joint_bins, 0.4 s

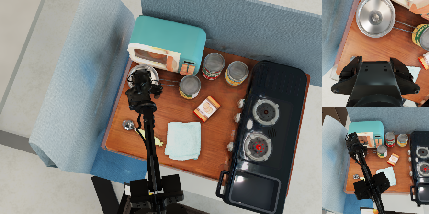R joints 24 18 -9 1 76 -2, 351 158 133, 0 1 -100, 42 -91 -1, 51. Camera 147 46 1039, 20 6 -98, 28 -96 -1

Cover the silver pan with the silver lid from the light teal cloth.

128 127 122 128 135 128 255
